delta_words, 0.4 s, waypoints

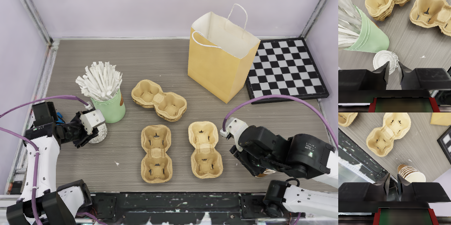R 220 772 277, -28 85 44, 67 -16 73, 24. L -258 842 407, 58 63 52, 49 24 -84, 26. Camera 951, -1 87 49, 100 1 0

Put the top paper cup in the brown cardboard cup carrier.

R right 38 up 27 away 11 tipaway 1 cw 15 tipleft 3 L right 0 tipaway 0 close 1
